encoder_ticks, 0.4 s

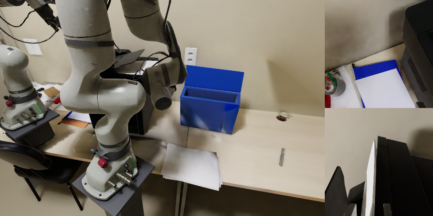R joints 31 -3 -37 -167 129 106 -94, 453 -195 408, 74 67 -9, 9 -24 -97, 31. L joints 6 -63 4 -161 1 126 8, 350 392 589, 47 1 -88, -1 -100 -2, 88. Camera -299 -742 841, 69 43 -58, 53 -85 0
2397,2018,1629,145,3516,3250,978,31,2120,1336,2092,215,2057,3481,2139,88

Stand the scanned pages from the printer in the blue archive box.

2402,2029,1635,153,3528,3248,974,24,2120,1336,2092,215,2057,3481,2139,88
